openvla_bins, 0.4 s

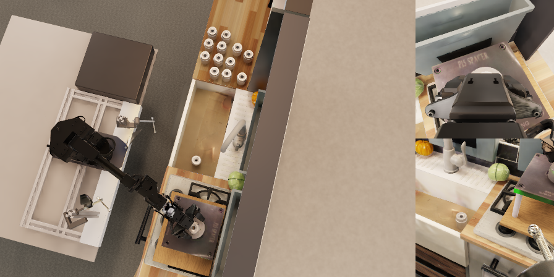R -41 247 1044, 50 54 68, -60 78 -17, 49. Camera 1241, 0 -21 -98

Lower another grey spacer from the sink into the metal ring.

128 128 128 128 128 128 255
